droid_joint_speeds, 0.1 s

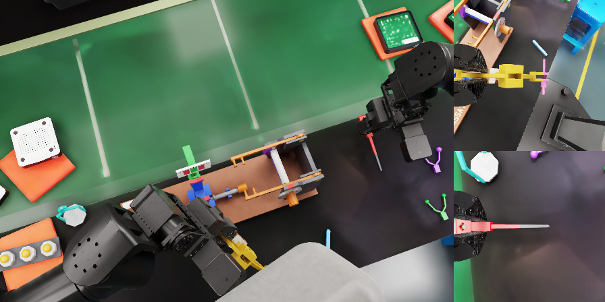R joints -69 -61 89 -72 60 -59 31, 406 -413 43, 3 2 -100, 9 100 2, 13. L joints -48 44 -63 -138 -18 18 -89, 251 4 236, -14 -33 -93, -41 88 -25, 8. Camera 153 38 1142, 28 -9 -96, -32 -95 0

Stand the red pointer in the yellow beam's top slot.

[0.01, -0.27, 0.02, -0.30, -0.59, 0.06, 0.12, 1.00, 0.00, 0.00, 0.00, 0.00, 0.00, 0.00, 0.00, 1.00]
